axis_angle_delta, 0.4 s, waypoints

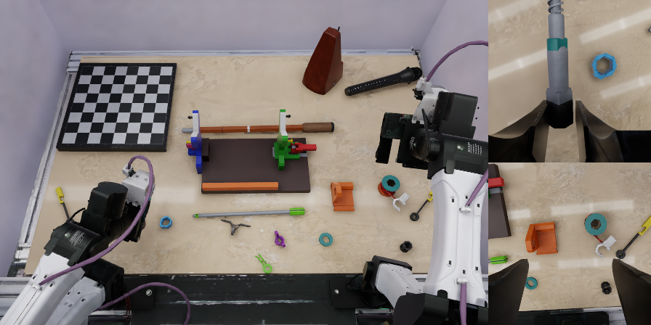R 246 -341 228, 63 -2 -78, -11 -99 -6, 86. L 158 253 69, 60 -17 -78, -36 -93 -7, 25. Camera -165 -13 957, 48 1 -88, 0 -100 -1

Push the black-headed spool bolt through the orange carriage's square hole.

right position: 0.0 0.5 -3.5; rotation: 0.28 0.35 -0.89 17.9; gripper: 8.7
left position: 2.0 -5.0 2.0; rotation: 0.07 -0.99 0.15 12.6; gripper: 1.3
